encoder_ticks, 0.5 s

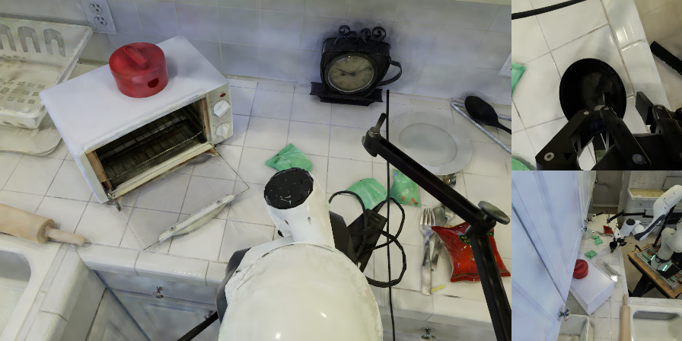R joints -25 -11 -24 -156 -42 154 -47, 286 -335 52, -1 -32 -95, -60 76 -25, 35. Camera 18 -66 840, 55 -23 -80, -38 -92 0
1767,1918,1778,272,1572,3797,1515,35

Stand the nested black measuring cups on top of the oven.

1760,1963,1772,277,1561,3833,1525,0
